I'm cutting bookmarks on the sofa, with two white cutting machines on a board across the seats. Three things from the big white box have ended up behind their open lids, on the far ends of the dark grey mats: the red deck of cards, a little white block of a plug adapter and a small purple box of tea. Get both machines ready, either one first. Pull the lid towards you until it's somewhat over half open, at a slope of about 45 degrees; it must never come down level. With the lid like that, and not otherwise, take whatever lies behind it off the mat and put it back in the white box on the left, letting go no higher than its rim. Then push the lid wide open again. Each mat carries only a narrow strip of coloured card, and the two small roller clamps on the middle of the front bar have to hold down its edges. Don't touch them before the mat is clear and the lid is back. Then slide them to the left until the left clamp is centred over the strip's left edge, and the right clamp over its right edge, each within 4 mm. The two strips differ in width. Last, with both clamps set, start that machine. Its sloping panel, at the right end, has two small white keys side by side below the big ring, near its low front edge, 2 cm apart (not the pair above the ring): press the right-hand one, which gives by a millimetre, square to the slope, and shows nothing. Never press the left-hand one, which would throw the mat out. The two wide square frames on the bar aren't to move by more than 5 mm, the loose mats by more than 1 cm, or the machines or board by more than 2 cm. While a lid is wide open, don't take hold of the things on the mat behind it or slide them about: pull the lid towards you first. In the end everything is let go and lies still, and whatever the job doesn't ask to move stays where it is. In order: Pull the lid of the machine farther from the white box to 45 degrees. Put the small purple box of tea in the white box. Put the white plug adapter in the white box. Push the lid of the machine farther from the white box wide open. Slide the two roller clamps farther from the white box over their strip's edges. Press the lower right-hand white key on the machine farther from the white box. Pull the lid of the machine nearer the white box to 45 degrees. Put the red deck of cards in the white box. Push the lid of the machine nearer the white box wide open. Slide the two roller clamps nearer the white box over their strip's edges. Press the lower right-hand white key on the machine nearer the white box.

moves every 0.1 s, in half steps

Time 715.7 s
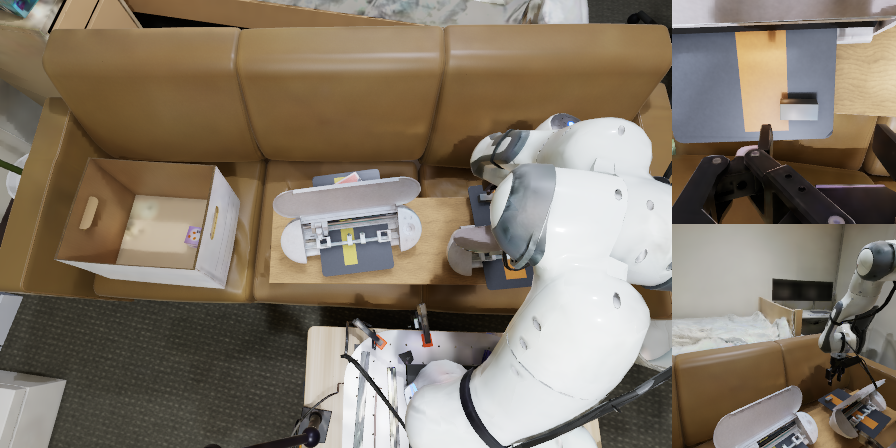C574 R610758342501600498400501495076e570605278

R518630550504492502500
R501600547505492504500
R497576543507492503500
R500546540507494503500
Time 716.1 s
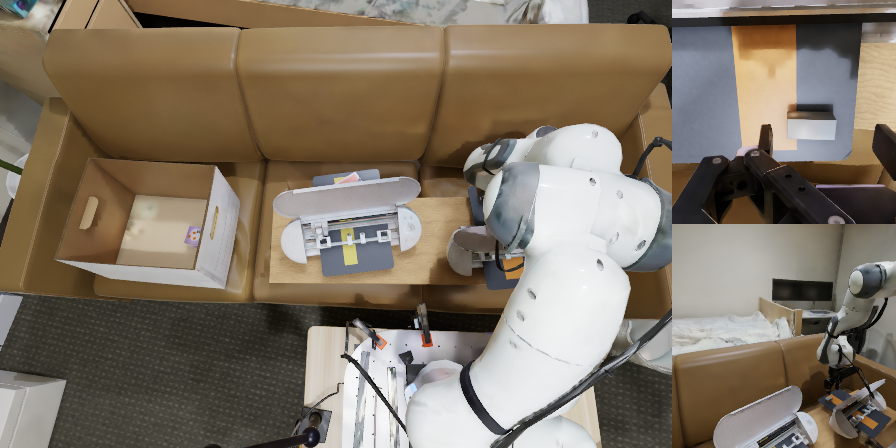C574 R611773343501600497400501494076e573617284

R500526538505494504500
R501512535506494506500
R502508532506494506500
R500508529506494506500
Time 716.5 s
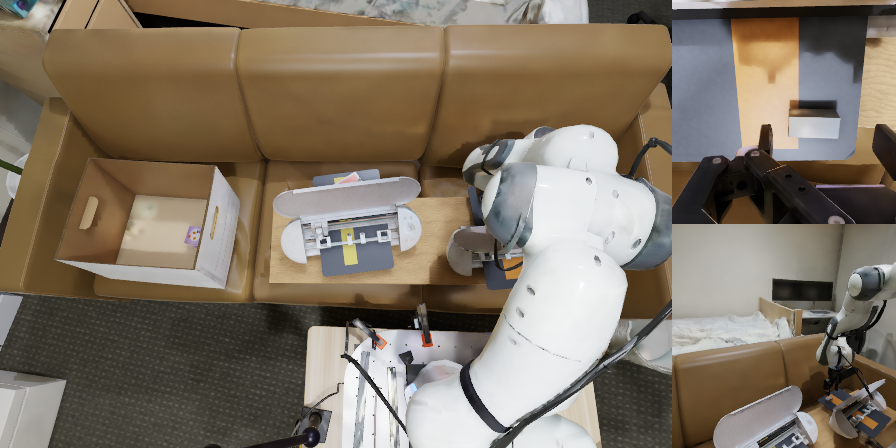C574 R611774345501600498400501493076e573619285

R498510527505494504500
R501510523503496505500
R500510514
R498508508
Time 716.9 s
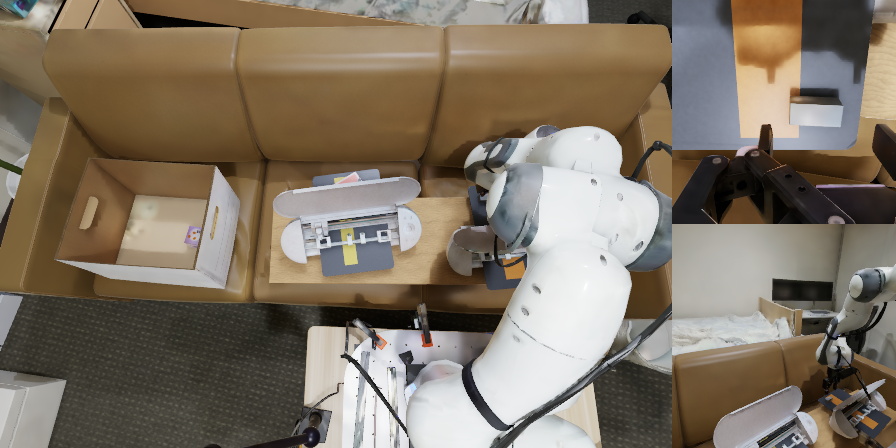C574 R611775348500600500400500491076e575620285

R498504501
hold
R496496498
R496496498
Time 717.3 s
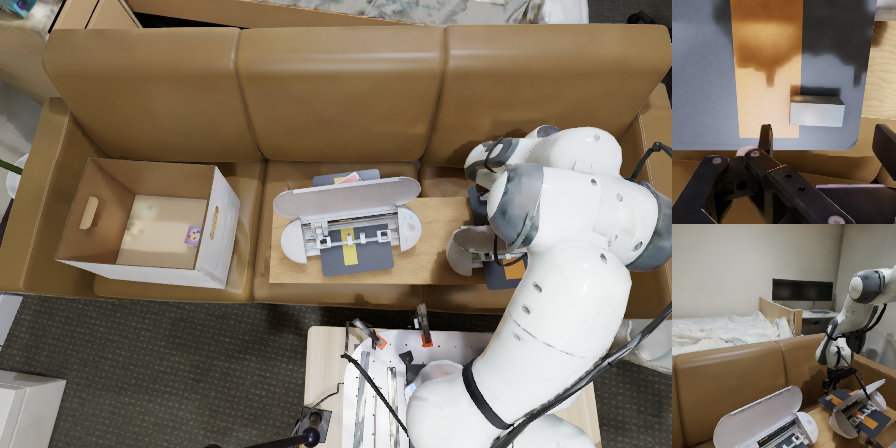C574 R611776348499600500400499491076e576621285

R498496497
R498496497
R499496498
R499496498
R499496498
R499496498
R498532497
R496570498501500497500
R497584499
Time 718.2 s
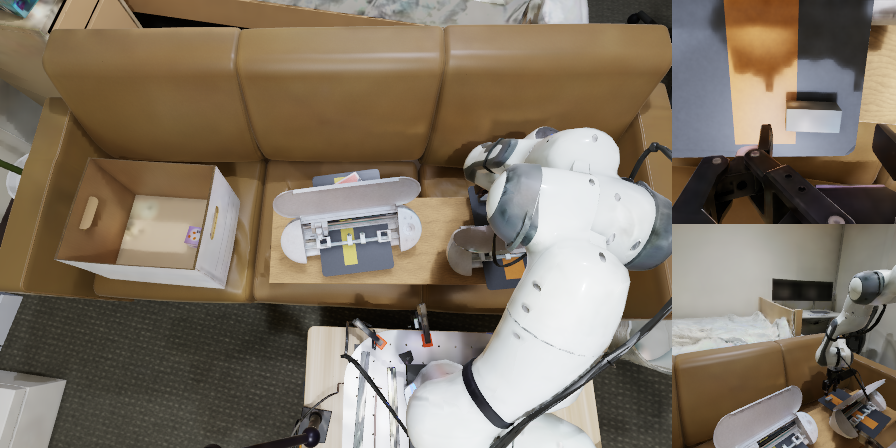C574 R610778347498600499400498491076e576623286

R502590503
R506566510
R509542513
R508522516
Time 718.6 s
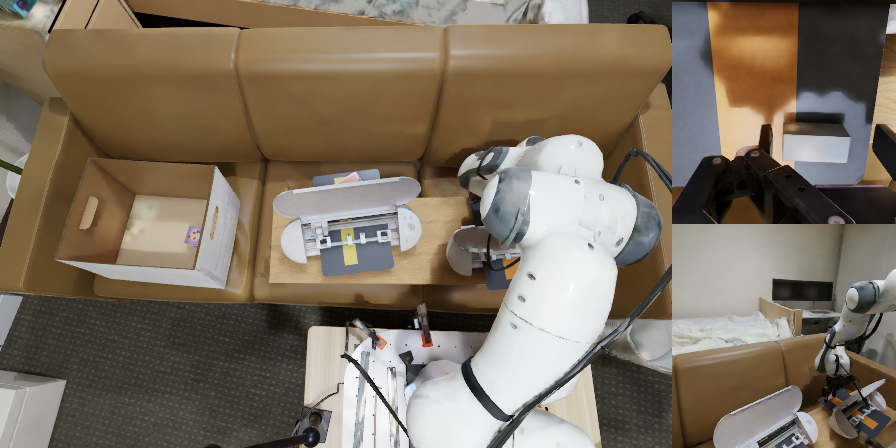C574 R610787346499600498400498491076e576630287

R508512516
R506510513
R505510508
R502510503
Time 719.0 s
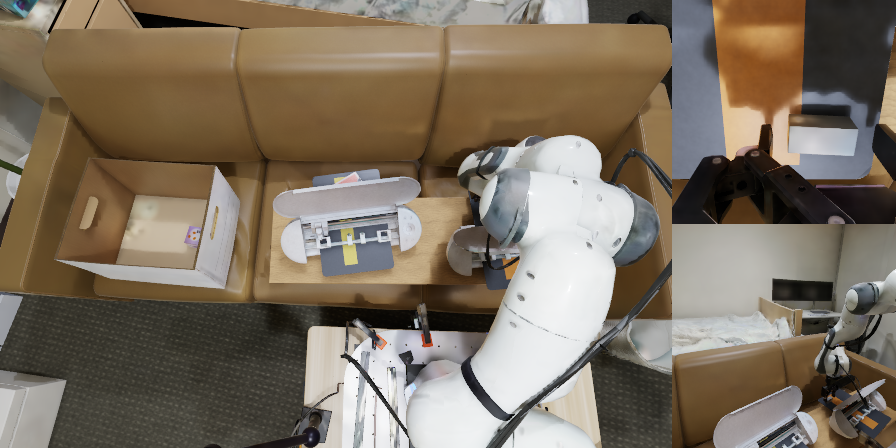C574 R610788348500600500400500491076e576631288

R501508502
hold
hold
hold
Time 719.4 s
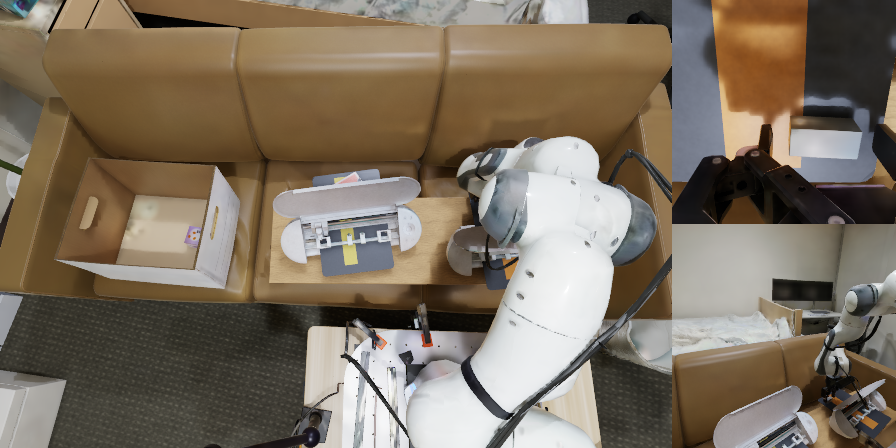C574 R611789348500600500400500491076e576632288

hold
hold
hold
hold
hold
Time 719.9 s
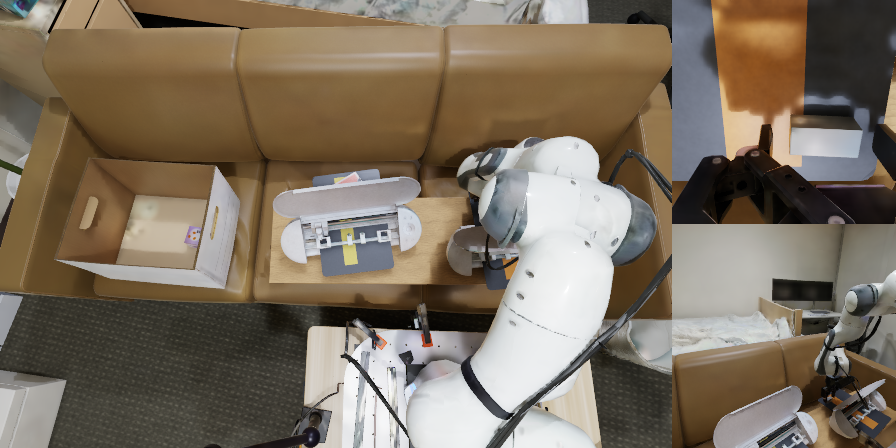C574 R611789348500600500400500491076e576632288

hold
hold
R498498497498500501460
R498498497498500501460
R498498497498500501460
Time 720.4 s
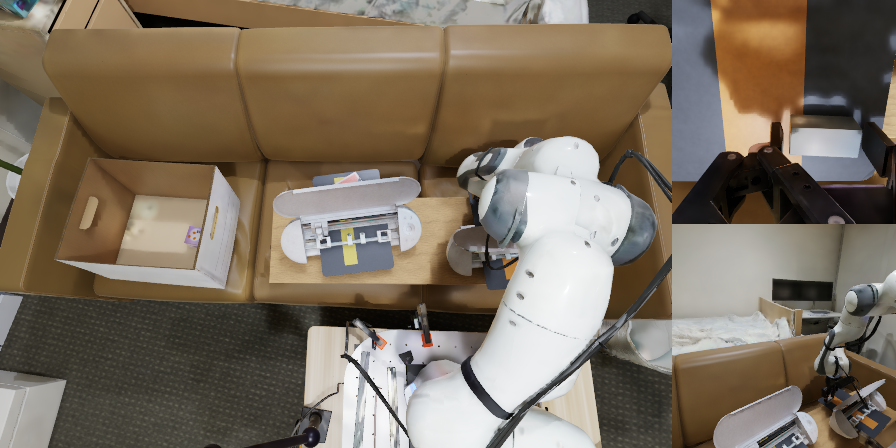C574 R611789348500600500400500491058e576632288

R498498497498500501460
R499498498498500501460
R499498498498500501460
R500498496498500501460
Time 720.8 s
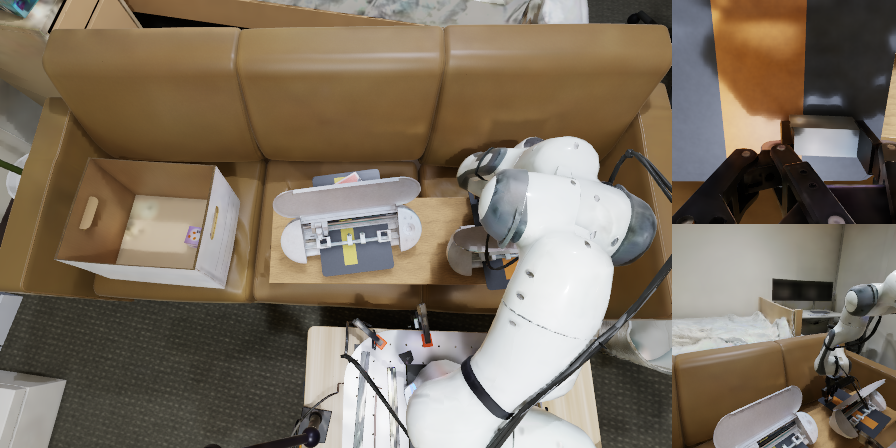C574 R611789348500600500400500491049e576632288

R500498496498500501460
hold
hold
hold
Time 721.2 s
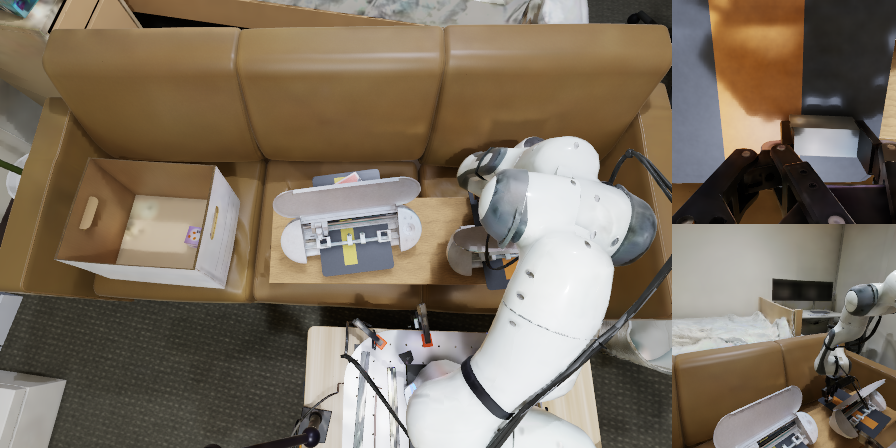C574 R610789348500600499400499492049e576632288

hold
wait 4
R501446502
R500394500
R483338499
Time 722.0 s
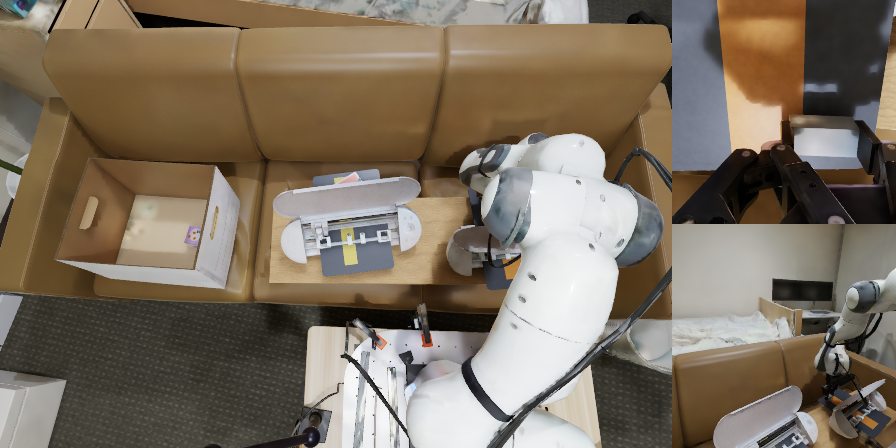C574 R611782349499600500400499492049e576627286

R464298492
R431292485499500503490
R400302478499502506490
R387316473500504507490
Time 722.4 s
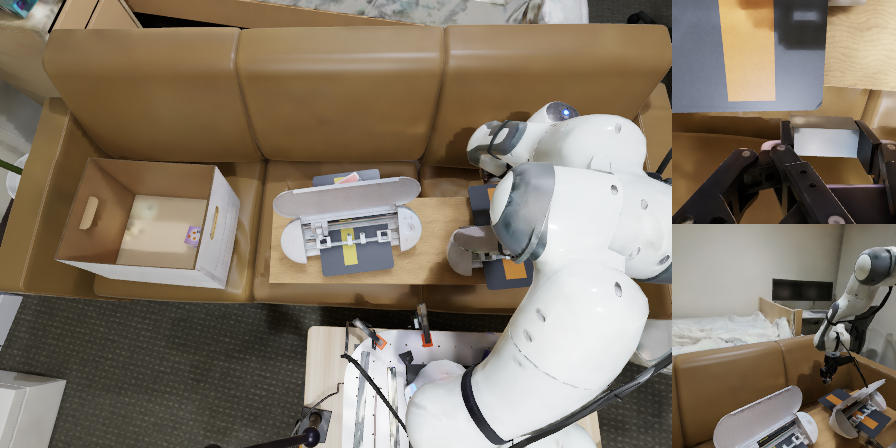C574 R603754352496600501400496492049e570605278

R389326472500504507490
R383338473502504506490
R377346475502504506490
R355374474502506506490
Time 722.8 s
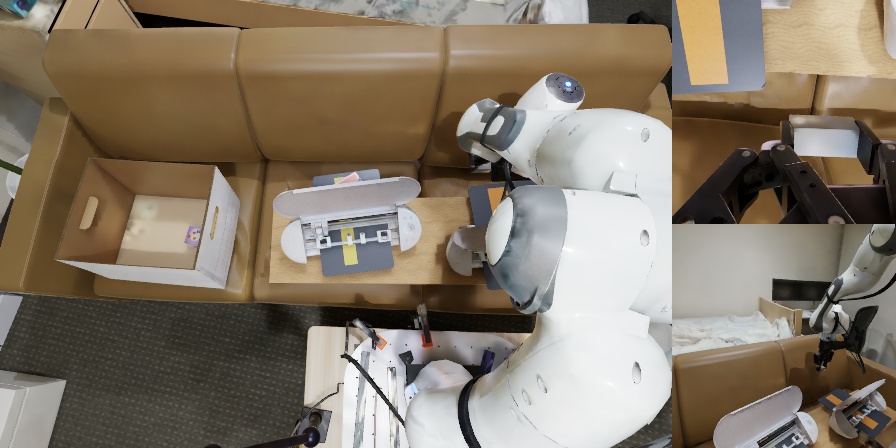C574 R585730350491600501401491494049e561589265

R336400475502506506490
R318440477503504505490
R308470476503504505490
R308490479503506505490
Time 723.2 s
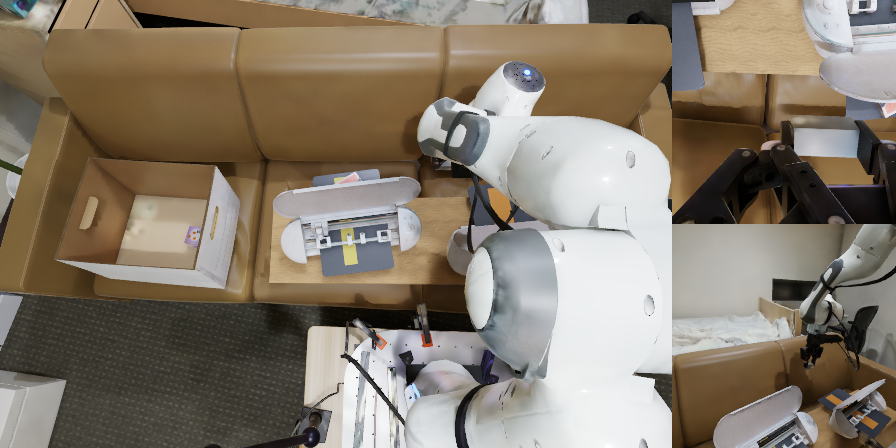C574 R558720347488599501401488496049e553581256

R311500484504506507490
R315500490507508507490
R316498495507508507490
R317494496508508509490
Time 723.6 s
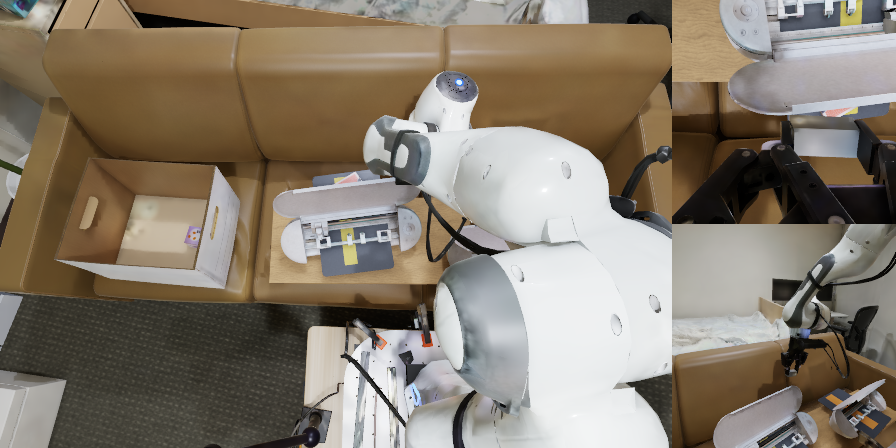C574 R533720344485599501401485497049e546580254

R315492498508508509490
R317492496508508509490
R314492496507508507490
R313494497508508509490
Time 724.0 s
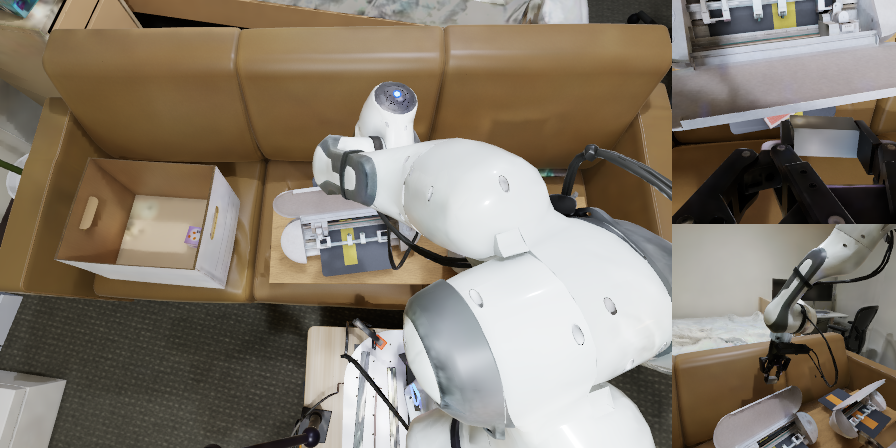C574 R501719340481598503402481499049e538580252

R309496499508508509490
R308502497506508510490
R308508497506508510490
R307512496505508511490
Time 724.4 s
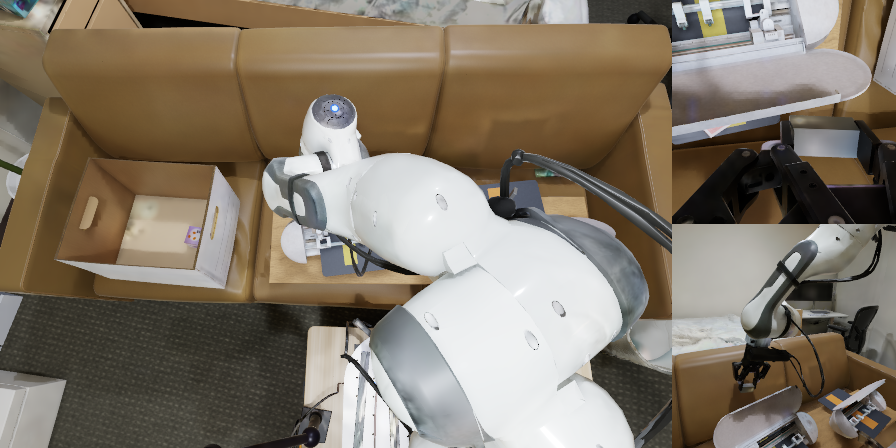C574 R474716336478597505403478501049e531582251

R306514494505508511490
R304514491504508509490
R303514489505506508490
R302516485505506508490
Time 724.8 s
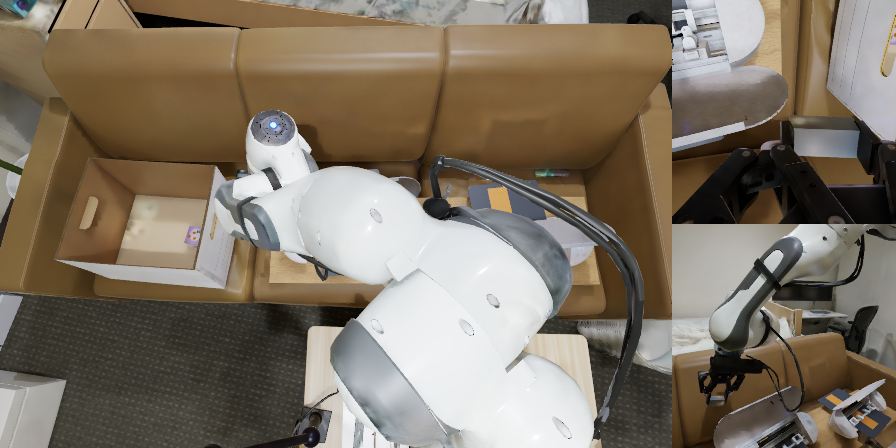C574 R446716330474596506404473503049e521586252

R302518485505506508490
R303518486506506510490
R303520486506506510490
R302520487506508510490
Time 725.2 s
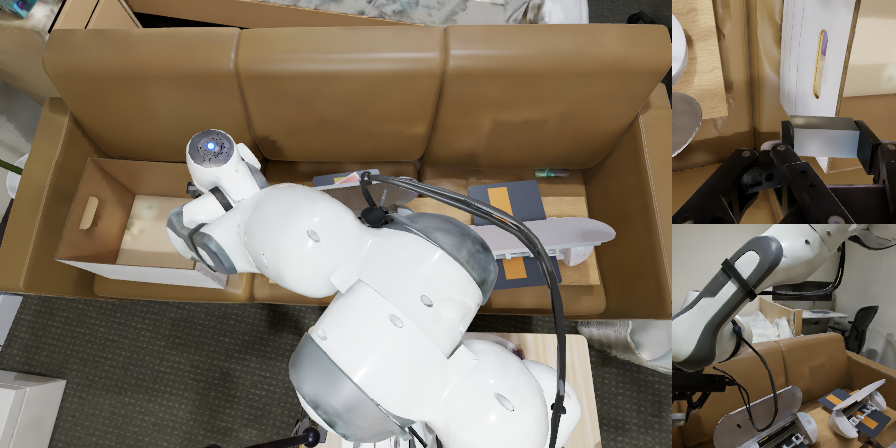C574 R418716323470595507405469505049e510592252

R301520486507508507490
R301522486507506507490
R301524483505506508490
R327546490504504507490
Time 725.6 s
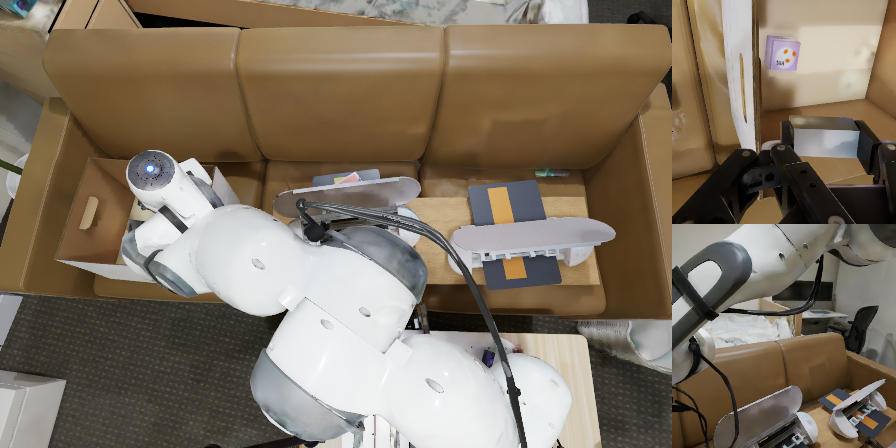C574 R391716317466593510407465507049e498603251

R354568499503504505490
R390612514
R413648523
R429670527
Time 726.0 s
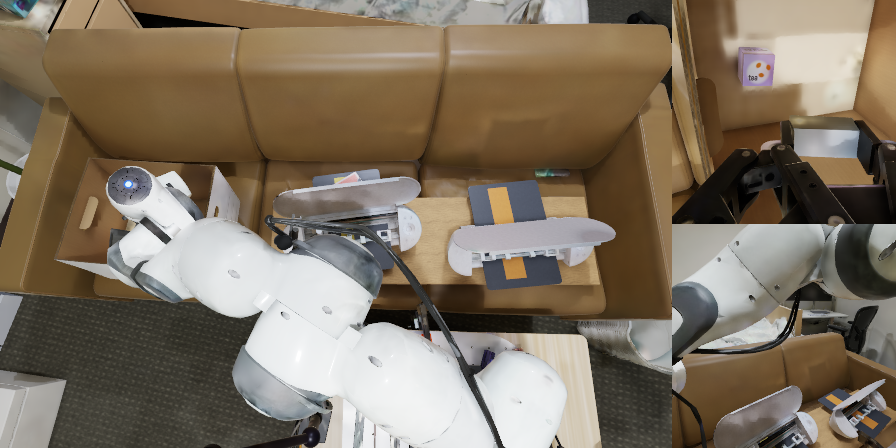C574 R378728317465593510407464508049e489618252

R436678527
R440658522
R441632519507500503490
R447598513507500503490
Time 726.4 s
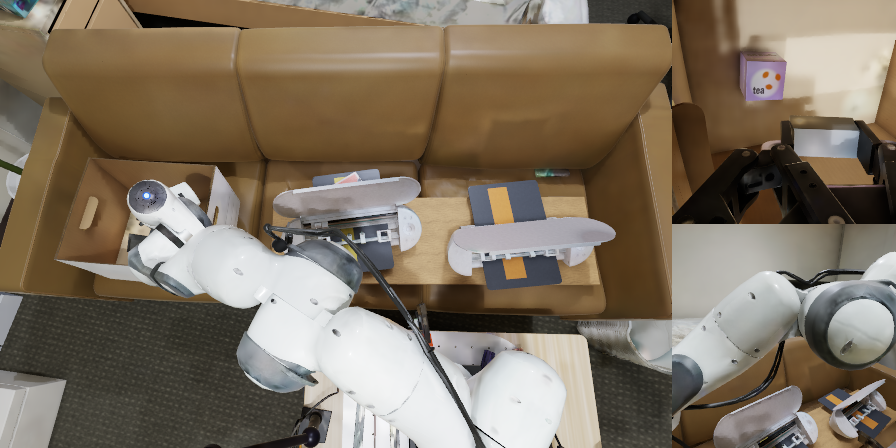C574 R374750319466593510407465509049e484638255

R452572510507498503490
R463544505506498501490
R471528502
R478518500
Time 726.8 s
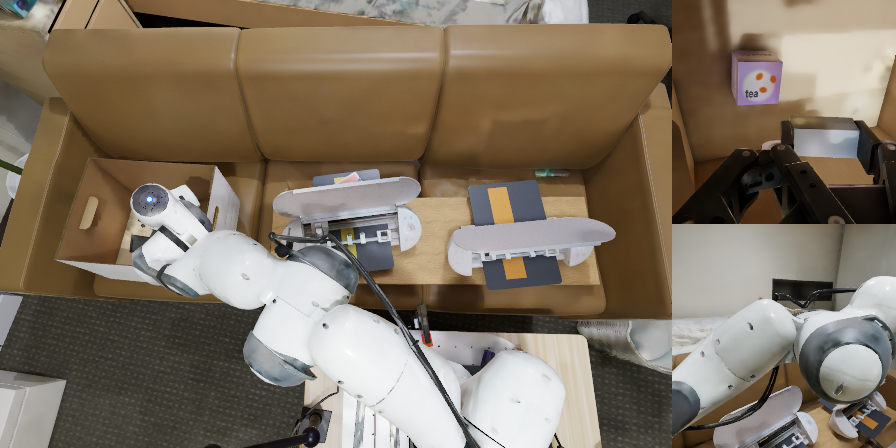C574 R371756321465593510407464508049e483648255

R481514496
R484516494
R487518491
R488516493
